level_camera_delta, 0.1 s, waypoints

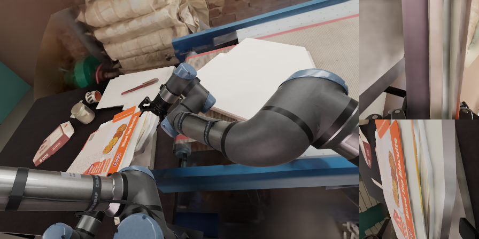R -395 652 599, -80 59 -10, 59 75 -30, 88. L -565 705 373, 23 16 96, -18 -96 20, 50. Camera 899, -27 73 63, 94 35 0

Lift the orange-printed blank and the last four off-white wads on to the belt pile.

R500500500 L501495500500500499464
